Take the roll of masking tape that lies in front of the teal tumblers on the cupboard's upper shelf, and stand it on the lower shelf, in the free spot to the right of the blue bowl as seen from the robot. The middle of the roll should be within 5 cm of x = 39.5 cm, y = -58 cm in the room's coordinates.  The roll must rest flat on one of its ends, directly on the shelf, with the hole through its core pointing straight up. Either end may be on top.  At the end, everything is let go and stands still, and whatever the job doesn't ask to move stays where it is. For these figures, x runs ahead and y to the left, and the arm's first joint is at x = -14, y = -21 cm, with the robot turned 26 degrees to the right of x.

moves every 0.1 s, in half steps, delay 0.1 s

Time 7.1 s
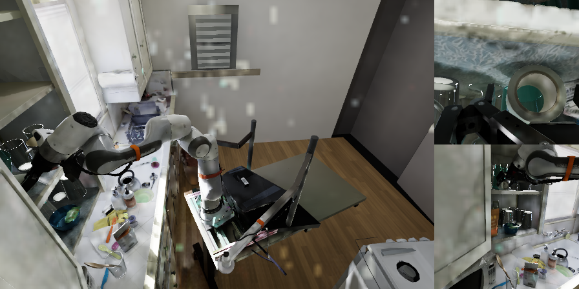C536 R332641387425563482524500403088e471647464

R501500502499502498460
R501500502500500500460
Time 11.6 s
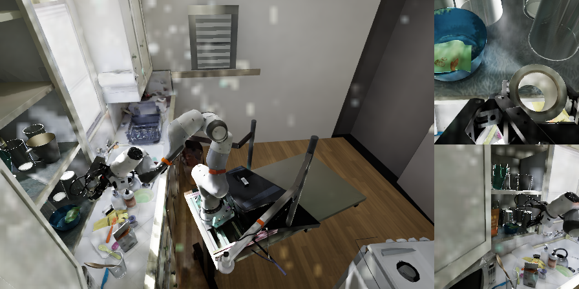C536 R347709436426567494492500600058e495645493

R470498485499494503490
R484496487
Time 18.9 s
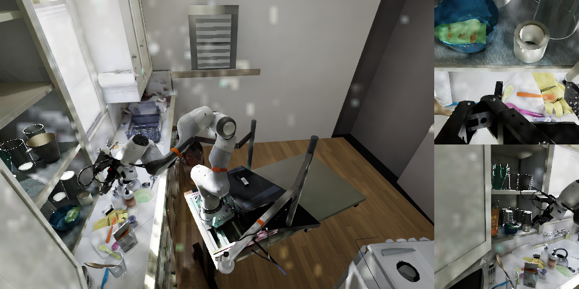C536 R363701436434574489488504599072e505650506

R503504507506502500500
R501502508506504500500
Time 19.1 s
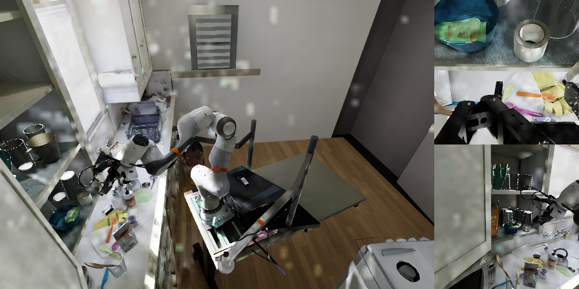C536 R363701436434574489487504599072e505650506

R500502506
R500502504
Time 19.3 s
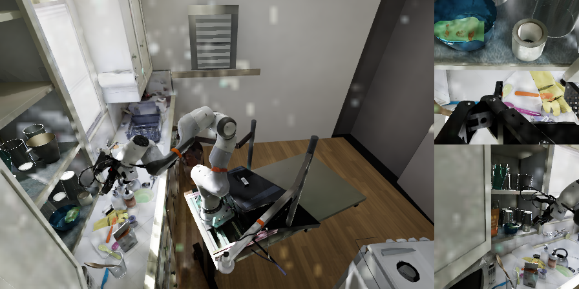C536 R363701437434574490488502599072e506650506

R498504501
R497504499
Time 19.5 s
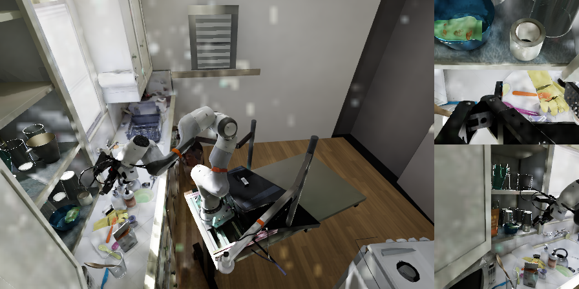C536 R363701438434574492489501599072e506650505

R497502497
hold
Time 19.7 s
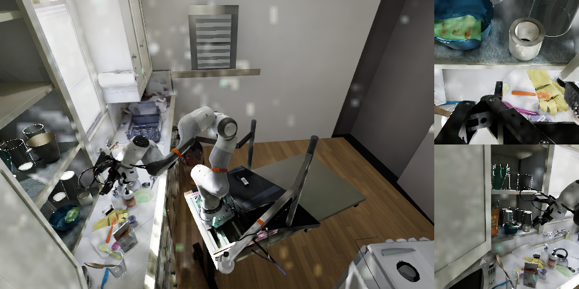C536 R363701438434575492489501599072e506650505

hold
R499496498
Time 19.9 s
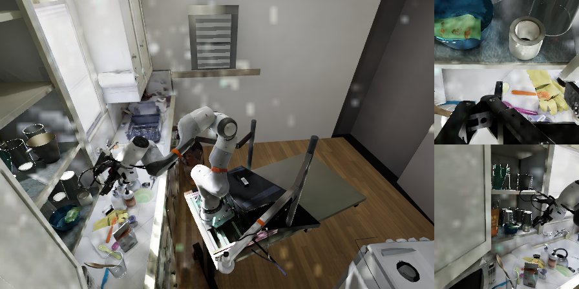C536 R363702438434575492489501599072e506650505

R499496498
R499496498
R499496498
R499496498
R499496498
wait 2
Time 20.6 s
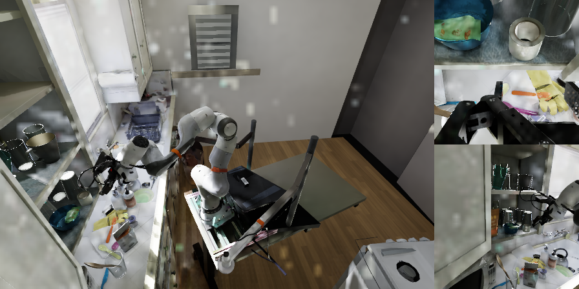C536 R363701438434575492489501599072e506650505

hold
hold
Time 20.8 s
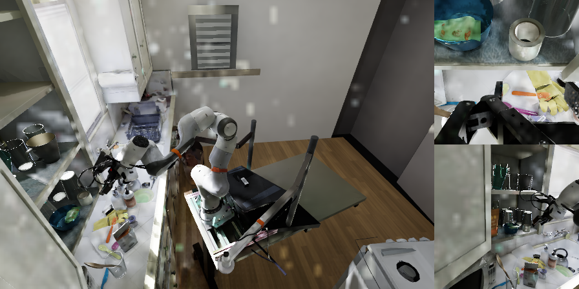C536 R363701438434575492489501599072e506650505

hold
hold
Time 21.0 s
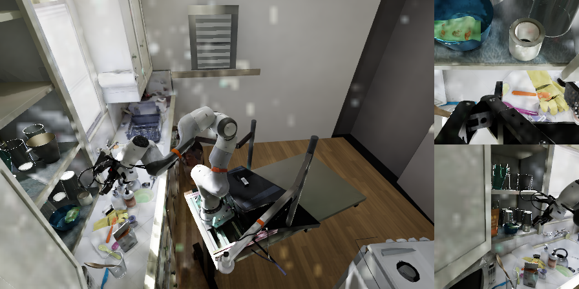C536 R363701438434575492489501599072e506650505

hold
hold
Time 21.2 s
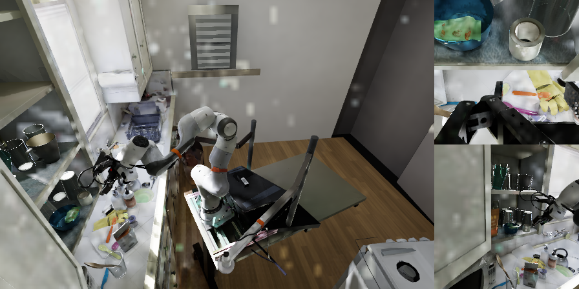C536 R363701438434575492490501599072e506650505

hold
hold
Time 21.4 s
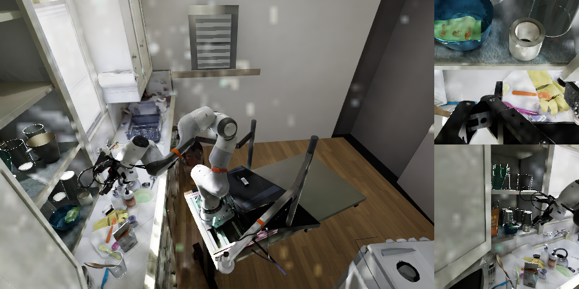C536 R363701437434575492489501599072e506650505

hold
hold
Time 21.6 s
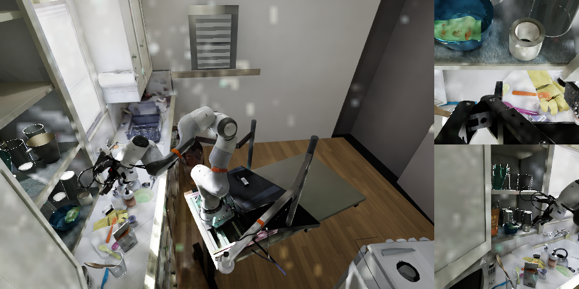C536 R363701437434575492489501599072e506650505

hold
hold
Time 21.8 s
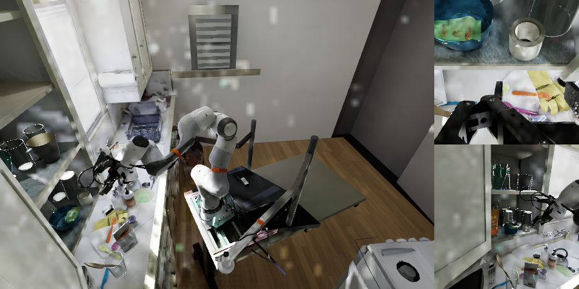C536 R363701437434575492489501599072e506650505

done
